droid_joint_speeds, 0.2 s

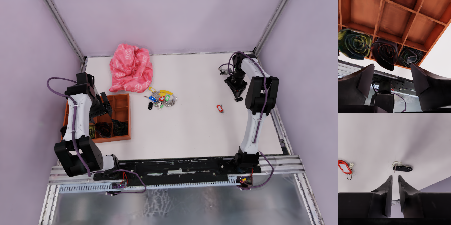R joints -4 129 106 -70 3 -32, 392 -363 41, -4 -5 -100, 47 -88 2, 15. L joints 12 78 67 -66 -3 -11, 236 357 145, 23 11 -97, 40 -92 -1, 76. Camera -177 47 947, 47 -2 -89, -5 -100 0

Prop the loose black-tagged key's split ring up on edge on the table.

[0.12, 0.25, 0.29, -0.23, 0.28, 0.29, 0.84, 0.00, 0.00, 0.00, 0.00, 0.00, 0.00, 0.15]
